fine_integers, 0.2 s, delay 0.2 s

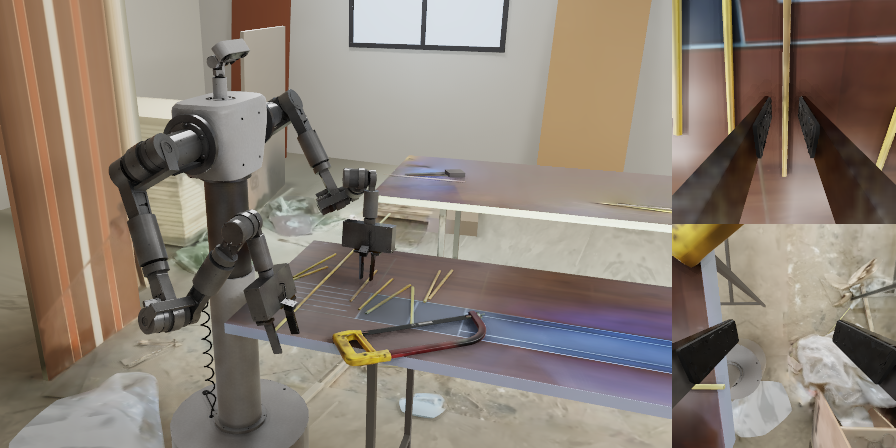R 400 -438 59, 27 -1 -96, -1 -100 1, 94. L 459 58 28, 0 -14 -99, -100 3 0, 26. Camera 984 -1680 867, -32 88 -34, 94 34 0
39983,-43805,5935,30985,-195,4319,9400,45889,5842,2814,21134,-21816,1536,2575

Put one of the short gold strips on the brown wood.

39983,-43805,5935,30985,-208,4330,9337,45816,5844,2356,21155,-21804,1450,2491
